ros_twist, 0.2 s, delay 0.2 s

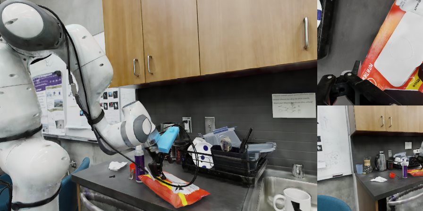R 450 -133 85, 45 -16 -88, -89 -12 -44, 85. Camera -174 -555 387, 81 59 -2, 59 -81 -6

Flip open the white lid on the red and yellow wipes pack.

twist: {linear: {x: 0.008, y: -0.004, z: 0.028}, angular: {x: 0.00, y: 0.00, z: 0.00}}
gripper: {position: 0.085}
